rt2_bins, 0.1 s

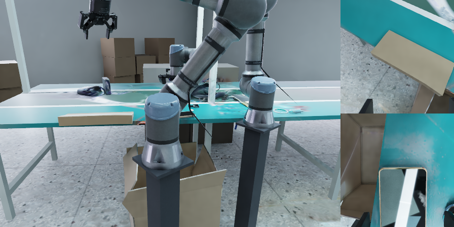R 358 -49 69, 0 0 -100, 92 -38 0, 88. L 376 364 424, 48 -1 -88, 0 -100 1, 88. Camera -607 744 432, 75 -58 -31, -61 -79 1

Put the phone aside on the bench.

0 128 128 123 128 128 128 0 128 128 128 128 128 128 0
